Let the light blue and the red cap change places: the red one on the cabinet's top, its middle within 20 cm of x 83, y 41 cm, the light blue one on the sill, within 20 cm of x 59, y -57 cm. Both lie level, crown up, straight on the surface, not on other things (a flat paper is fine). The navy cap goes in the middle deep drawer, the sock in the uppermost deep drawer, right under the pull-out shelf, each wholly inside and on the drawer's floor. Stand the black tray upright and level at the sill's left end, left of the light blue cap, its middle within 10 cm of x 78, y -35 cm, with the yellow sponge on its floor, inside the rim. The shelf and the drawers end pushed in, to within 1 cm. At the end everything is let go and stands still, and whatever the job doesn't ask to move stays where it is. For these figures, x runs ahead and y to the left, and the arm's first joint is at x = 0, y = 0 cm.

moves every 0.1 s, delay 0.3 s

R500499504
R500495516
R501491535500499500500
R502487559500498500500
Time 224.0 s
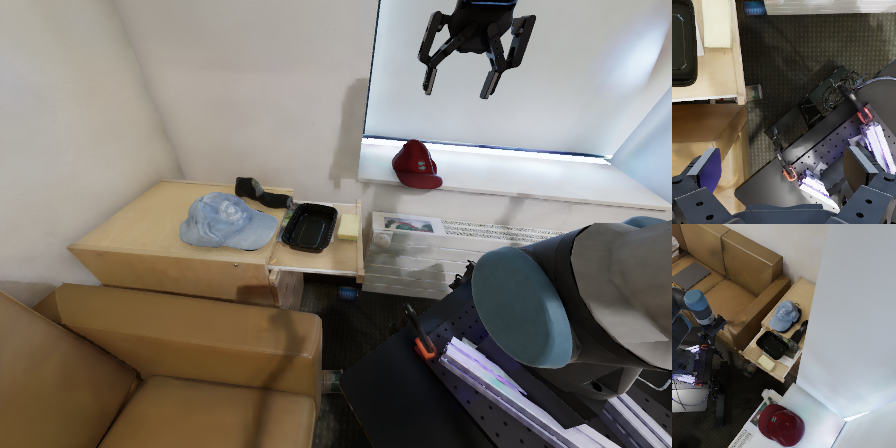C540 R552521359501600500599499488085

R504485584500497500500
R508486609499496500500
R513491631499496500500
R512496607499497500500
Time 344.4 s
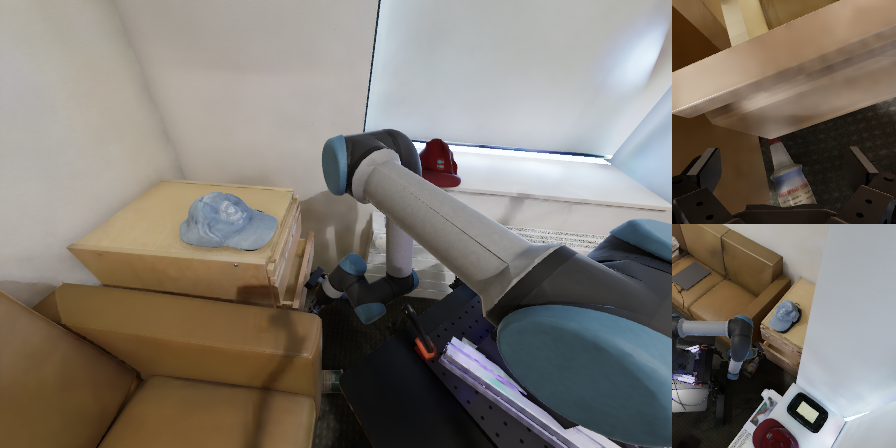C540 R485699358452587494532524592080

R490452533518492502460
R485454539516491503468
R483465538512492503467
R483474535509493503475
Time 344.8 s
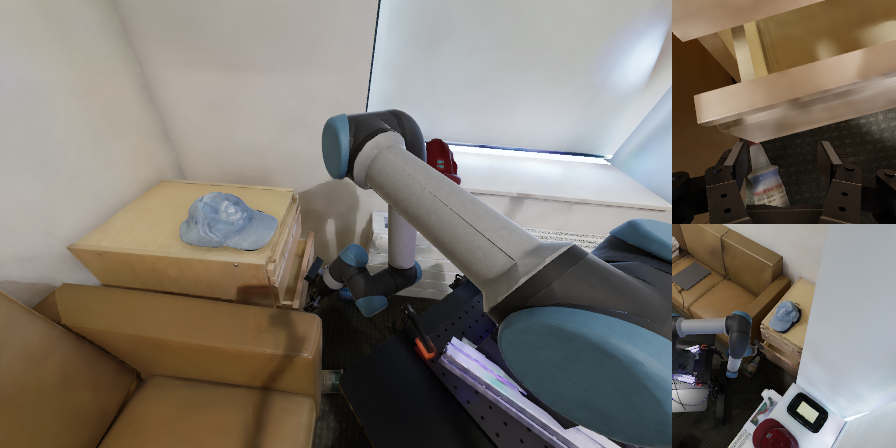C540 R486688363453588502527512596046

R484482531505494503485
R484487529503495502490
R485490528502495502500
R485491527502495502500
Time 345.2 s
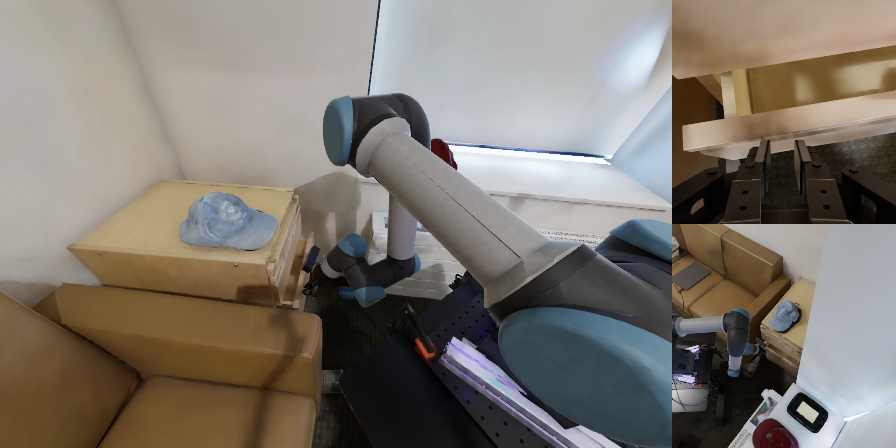C540 R483680371451587508520502598016

R485492527502495502500
R486492525502495502500
R486492524502496502491
R487492523501496502491
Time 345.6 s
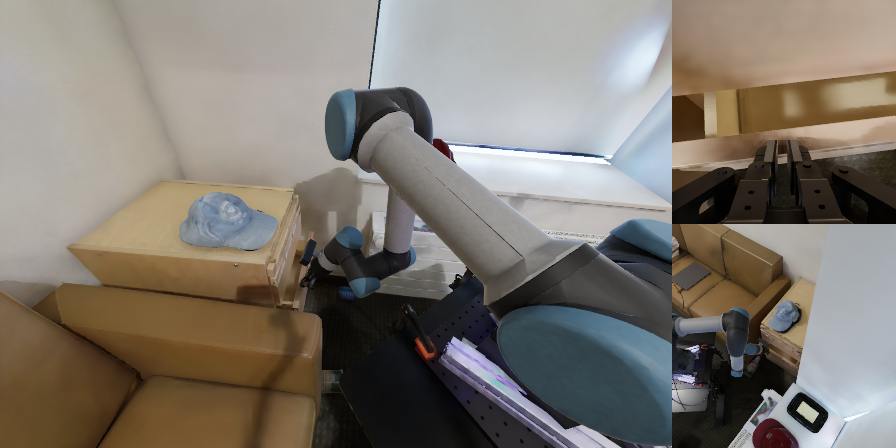C540 R479679376450586507516501599009

R488492522501497502491
R489492521501497502491
R490492520501497502500
R491493518502497502500
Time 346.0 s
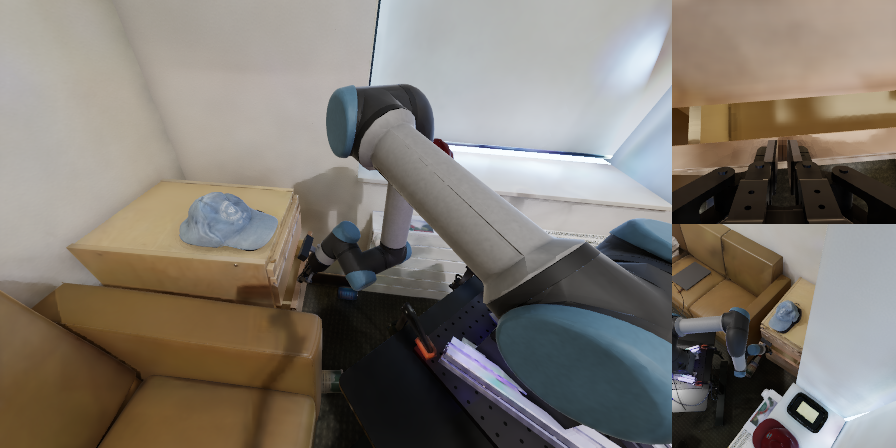C540 R477678380449586505512501599006

R491493517502498502500
R492493515502498502500
R492493514
R493493513
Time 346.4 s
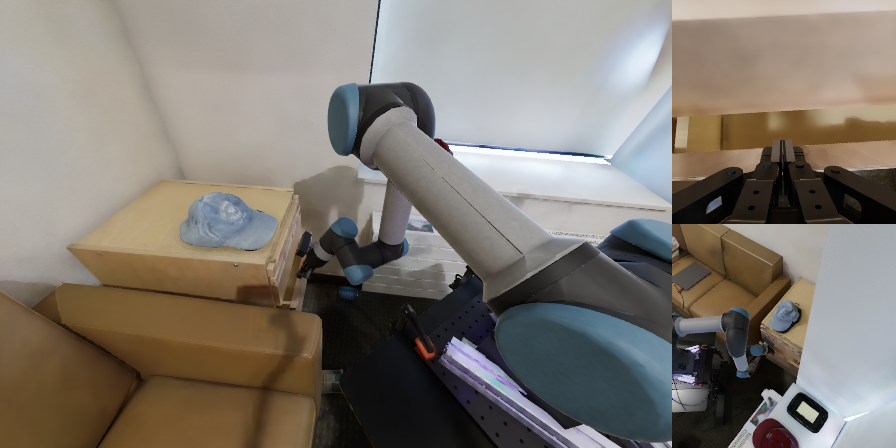C540 R475678383448585504510502599001

R494493513501498501499
R494493512
R494494512
R495494511
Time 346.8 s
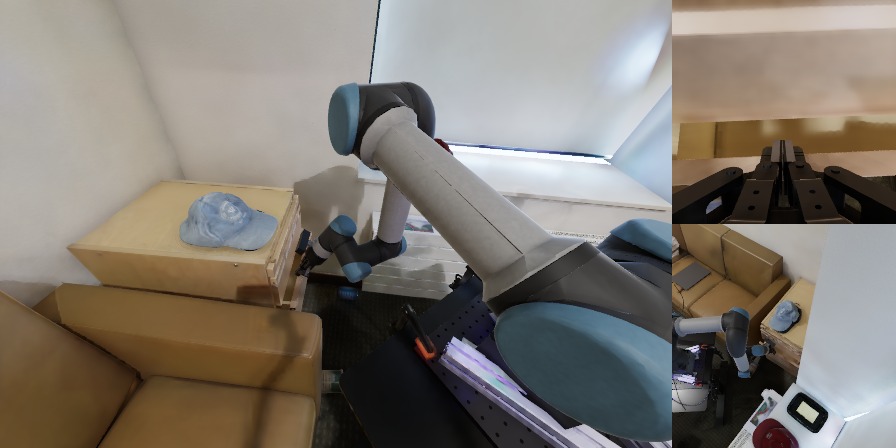C540 R473677386447585504509501600001

R495494511
R495494510
R495493510501499502499
R495493510
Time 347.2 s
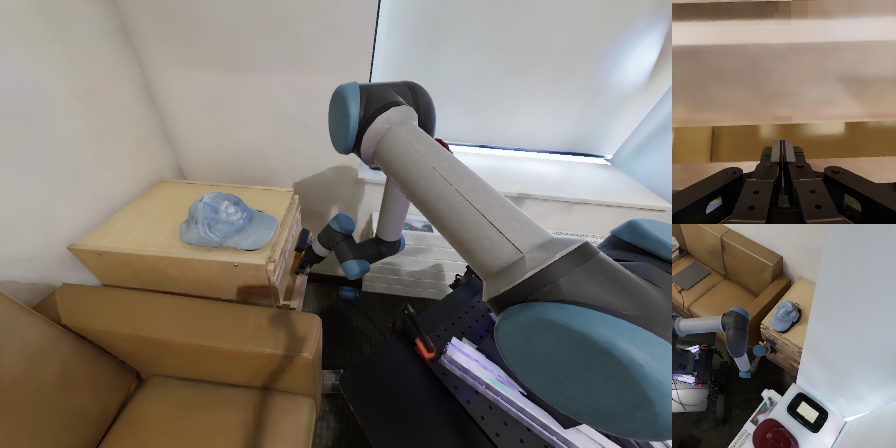C540 R472677387447585503507501600001

R496493510
R496494510
R496494509
R496494509501499501499
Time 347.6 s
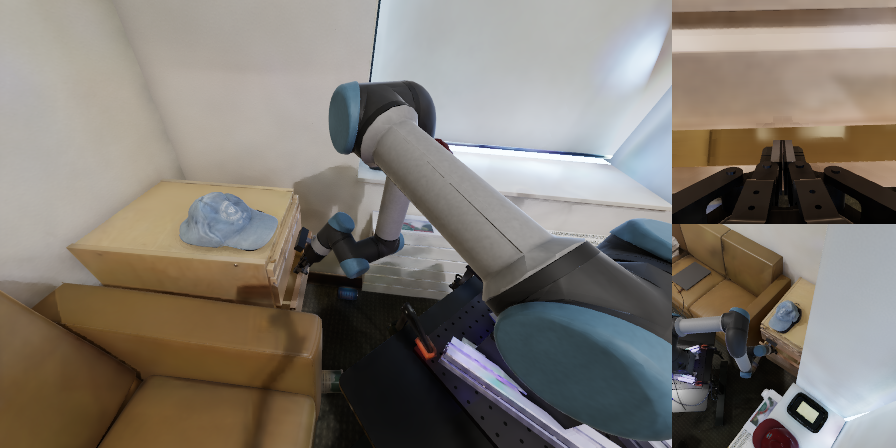C540 R472677388447585502507501600001

R496494509
R496494509
R496494509
R496494508
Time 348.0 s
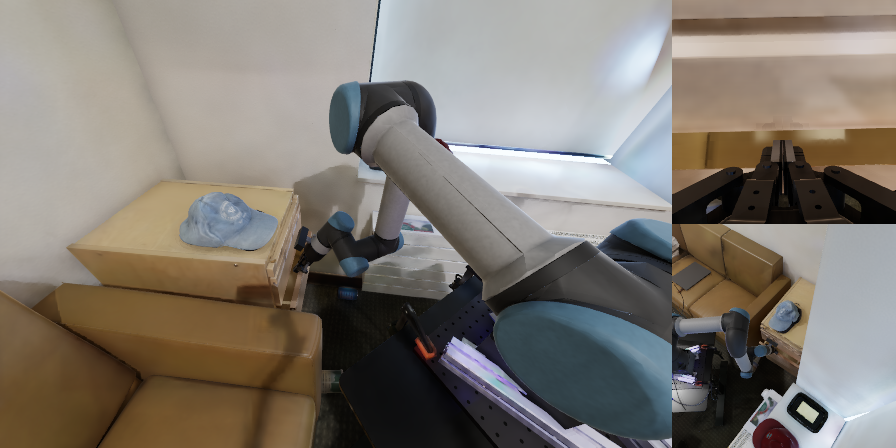C540 R471677389447584502506501600001

R497494508
R497494507
R497494506
R498494506
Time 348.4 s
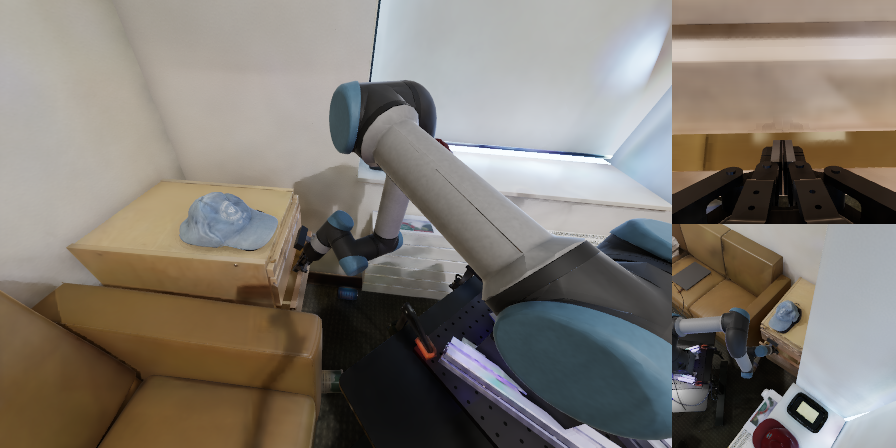C540 R471677390447585502506502600001

R498495504
R499497503
hold
hold
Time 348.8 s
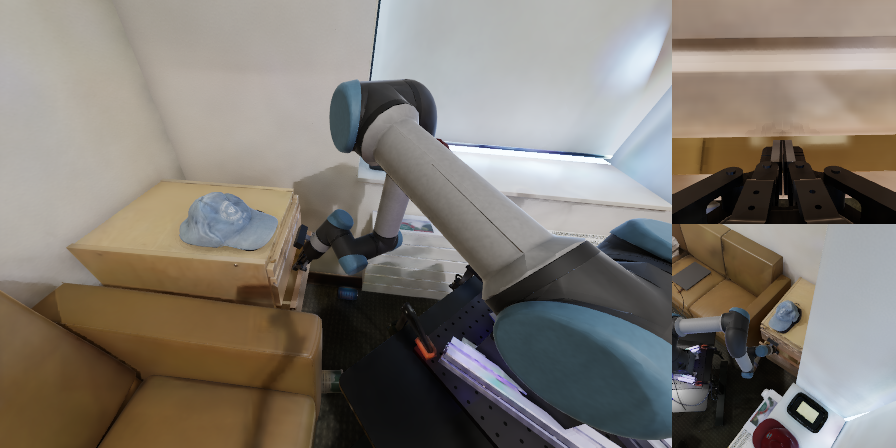C540 R470676391446584502506501600001

hold
R501501498
R501501498
R501501498
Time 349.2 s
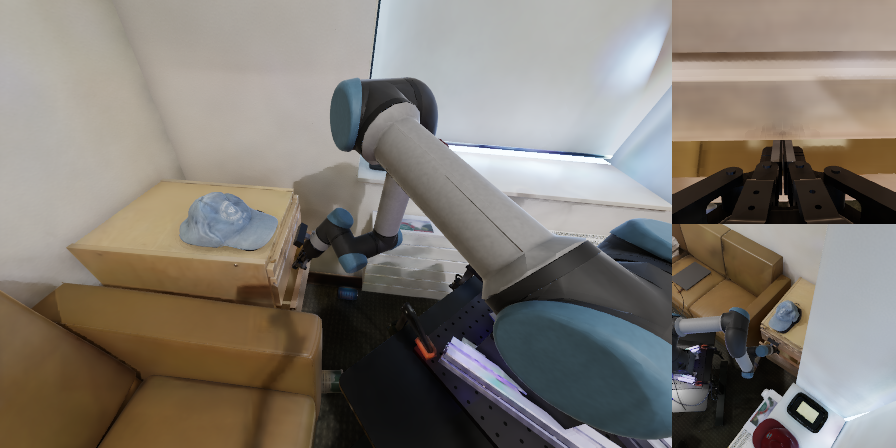C540 R470675392446584503506500600001

R501501499
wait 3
R499507499
R498513499
R497519500
R497523499
R497522499
R498517499
R498512499
R505508498500499498499
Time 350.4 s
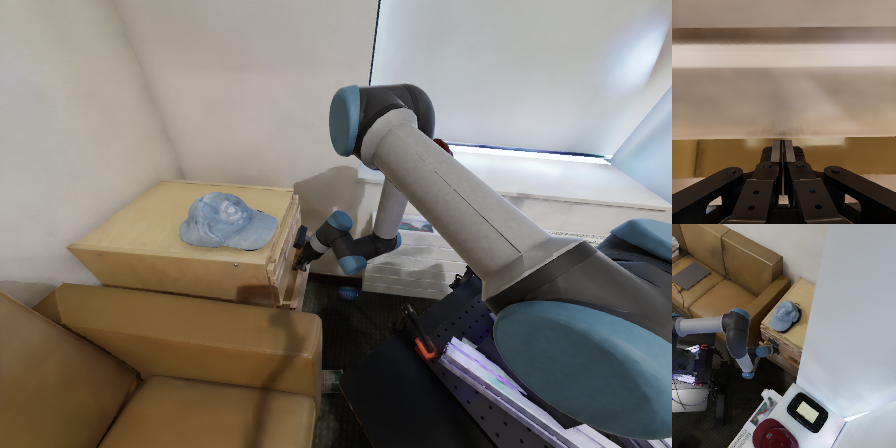C540 R470678392446584503506501600001

R511506498500499497499
R517506497500499496499
R522505497500500495499
R525505497500500494499
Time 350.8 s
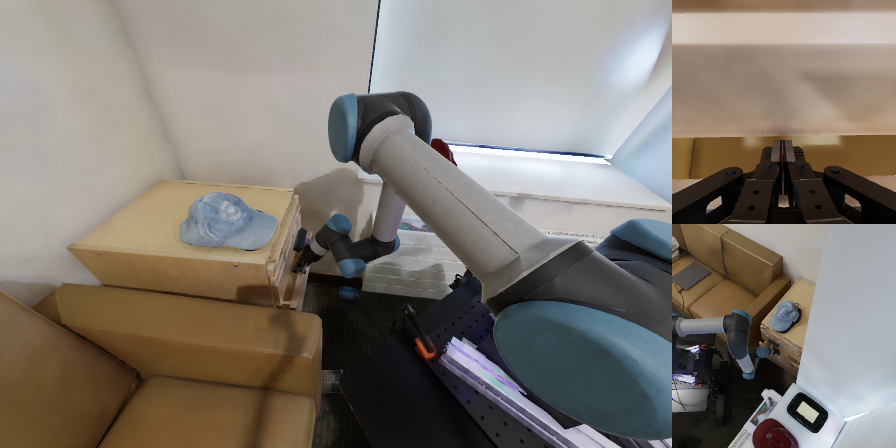C540 R470681392446584503506500600001

R526504497499500493499
R526504498499500493499
R523503498499500494499
R523503498499500494499
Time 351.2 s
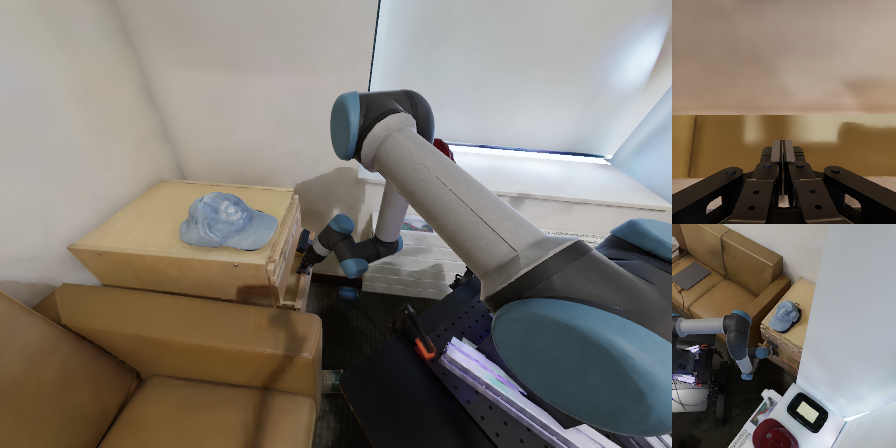C540 R474682391449586503505500600001

R524503498499500494499
R525503498500500494499
R526502498500500494499
R527502498500500494499
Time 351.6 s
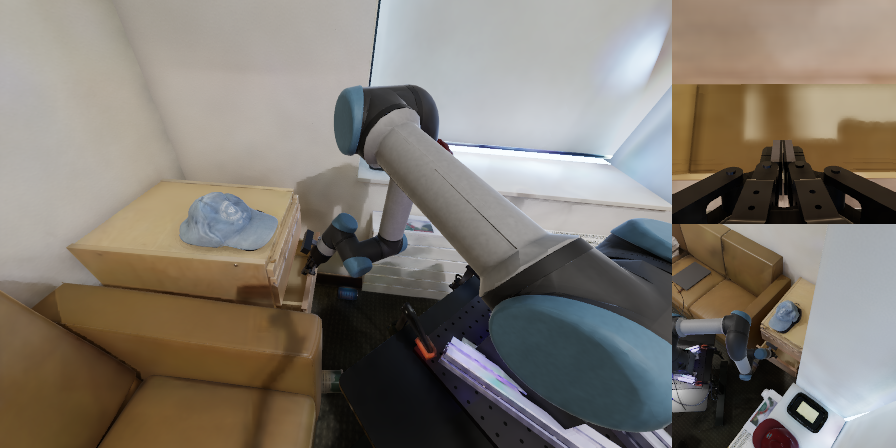C540 R479683391453588502505500600001

R527502498499500493499
R527502498499500493499
R523502498499500494499
R523502498499500494499
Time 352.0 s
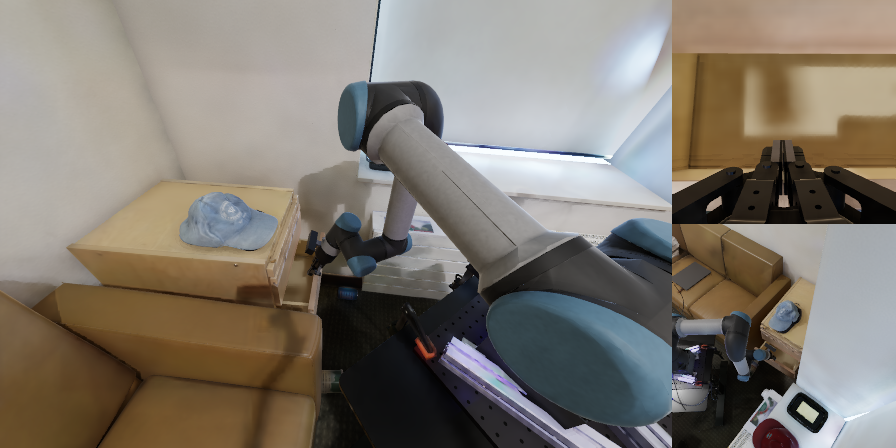C540 R485683391457590502505500600001

R524502498500500495499
R525501498500501494499
R526501498500501494499
R526501499500500494499
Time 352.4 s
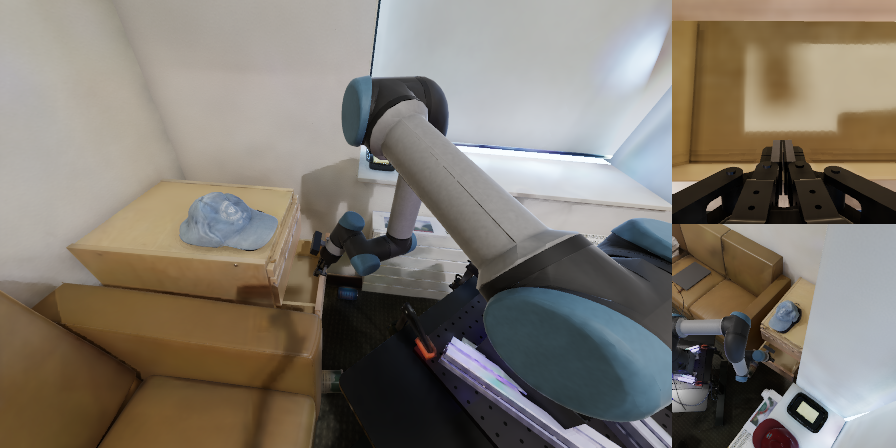C540 R490683390461592502505500600001

R526501499499500494499
R526501499499500494499
R523501499499500495499
R523501499500500495499
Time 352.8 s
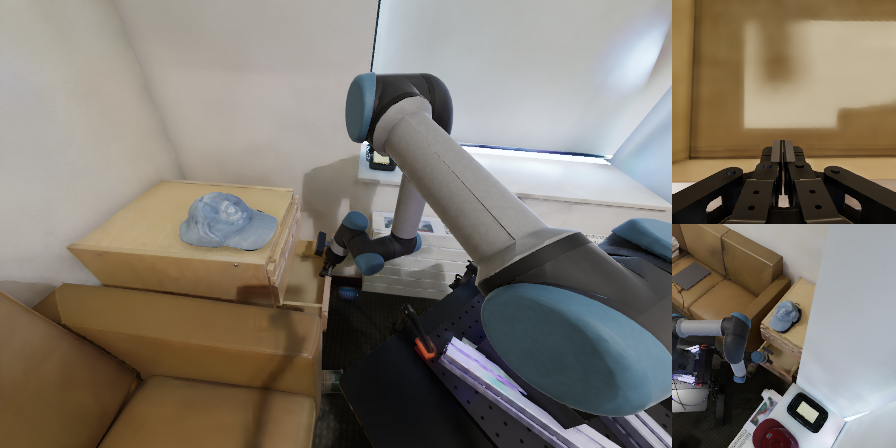C540 R497684390466594502505500600001

R523501499500500495499
R524500499500500494499
R525500499500500494499
R526500499500500494499
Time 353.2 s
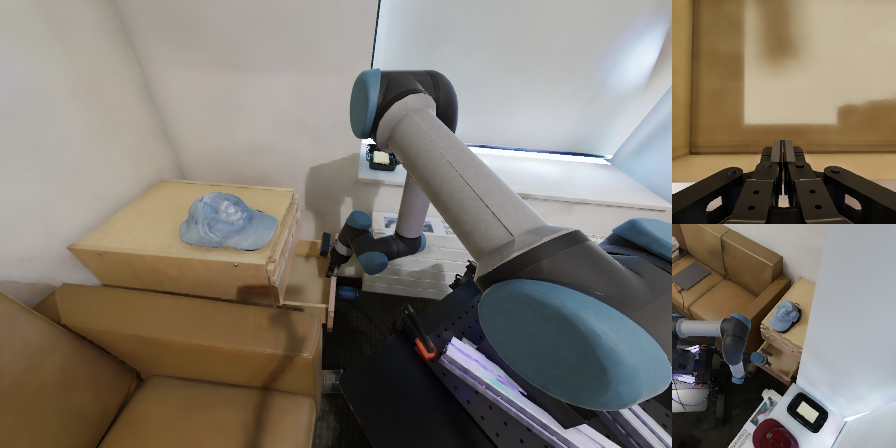C540 R502684390469595501505500600001

R526500499499500494499
R526500499499500494499
R523500499499500495499
R523500499500500495499
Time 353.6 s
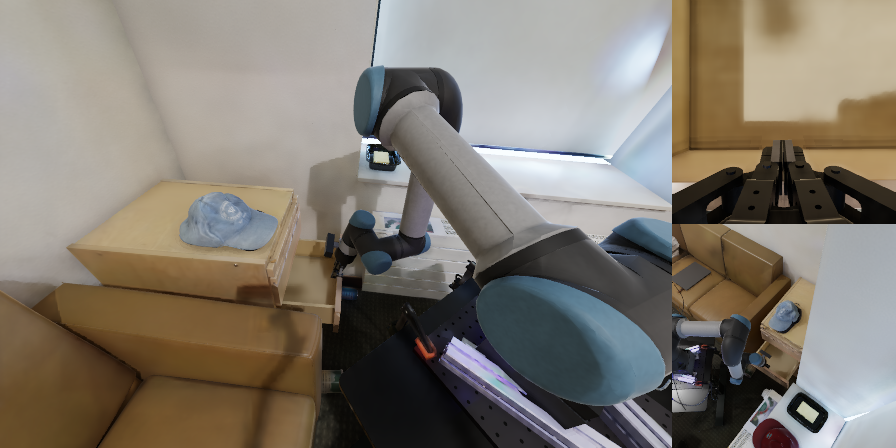C540 R508684389474597501505500600001

R523500499500500495499
R524500499500500494499
R525500499500500494499
R526500499500500494499
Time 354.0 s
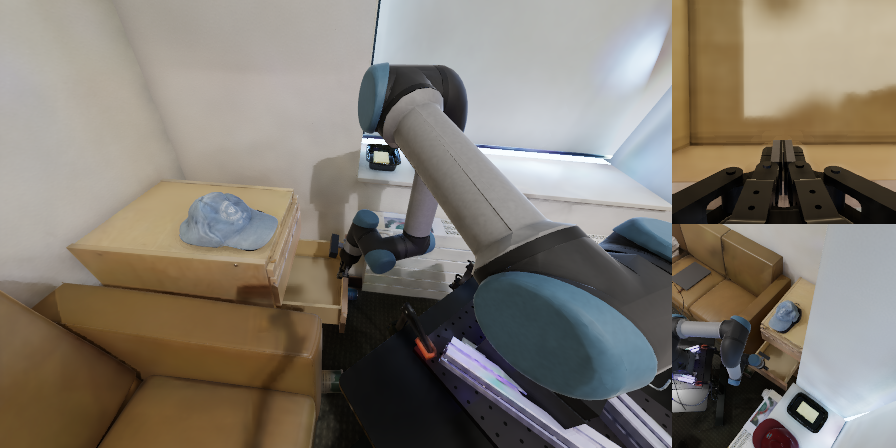C540 R514684389479598501505500600001

R526500499500500494499
R526500499500500494499
R523500499500500495499
R516500500500500496499
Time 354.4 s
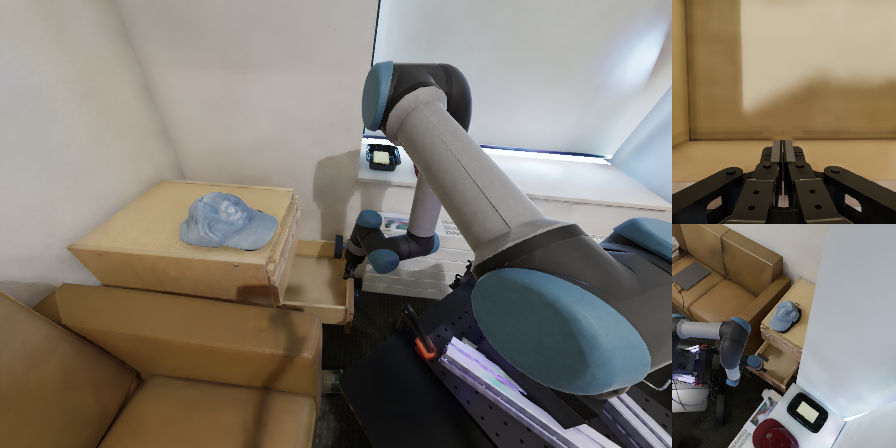C540 R520684389483599501505500600001

R511500500
R504482501
R499464501
R494444501498498504514
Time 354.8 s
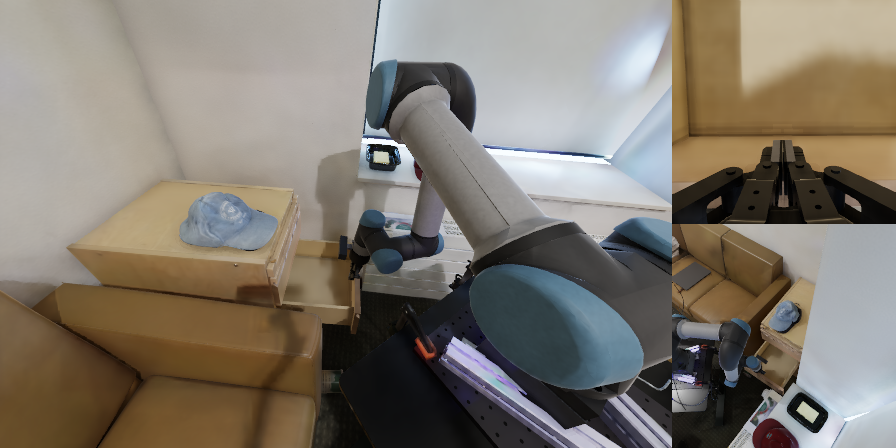C540 R525684388487599501505500600001

R489429500496496509500
R486420499495494514507
R484415499494492517507
R483412498494491518504
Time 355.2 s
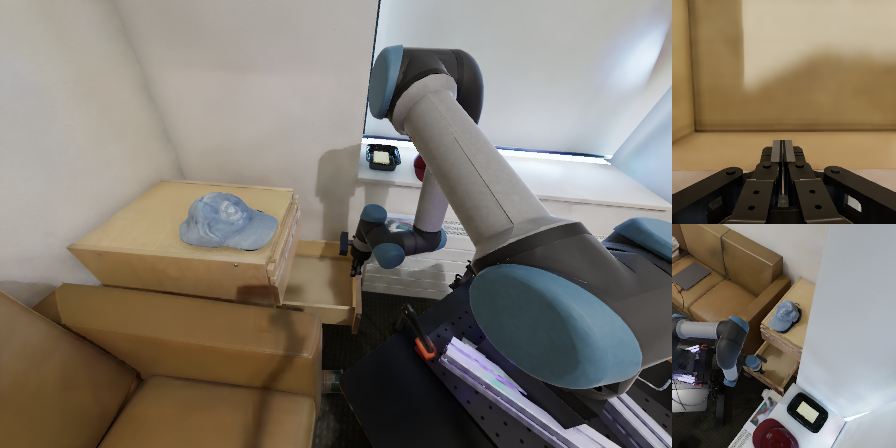C540 R525678388487599500505500600001

R483411498493491519500
R483411498493491519506
R483410498493491519509
R483410499493491519510
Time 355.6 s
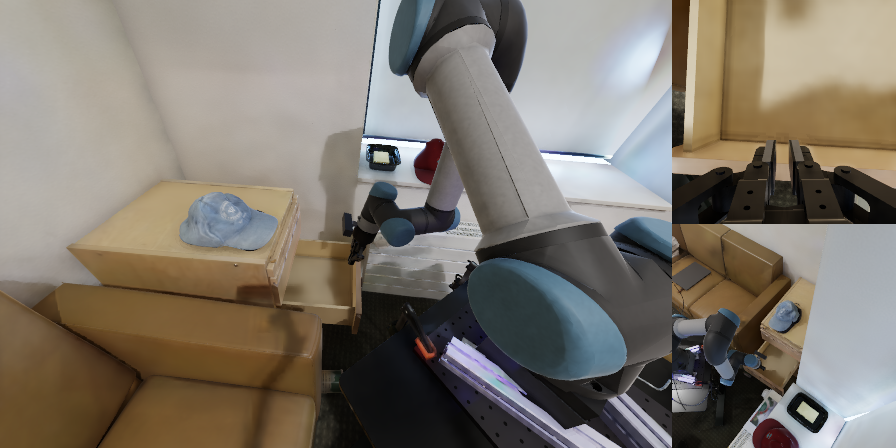C540 R521658388475597494498506600010

R483410499494491520509
R483410498494491520511
R483409498494491520509
R487431498495493515506
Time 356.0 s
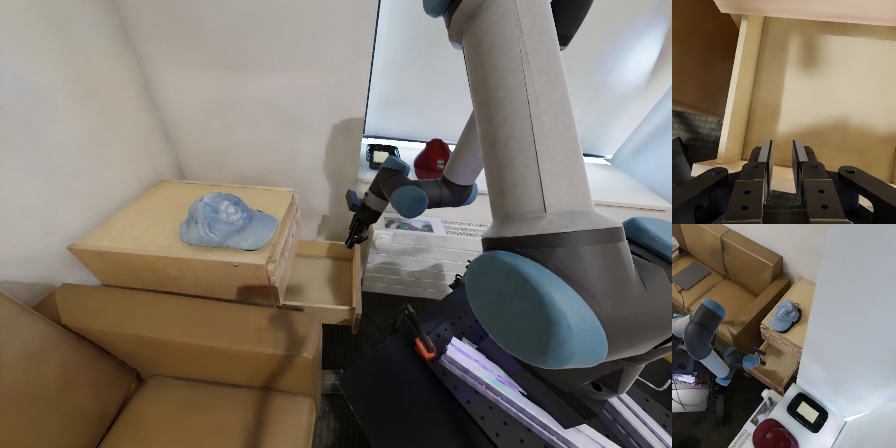C540 R517637388461591485489511599016

R491452499497495510500
R495472501498498506500
R497485501499499503500
R498492502
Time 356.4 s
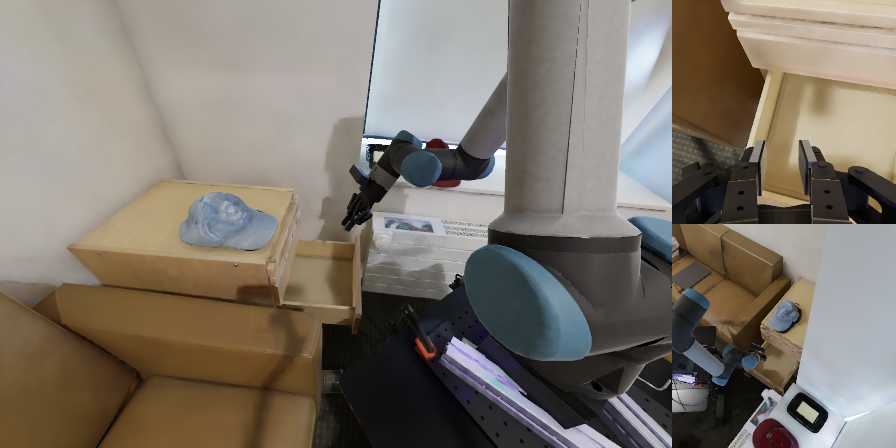C540 R514617387449583478480514597025

R499496502
R499498502
hold
hold
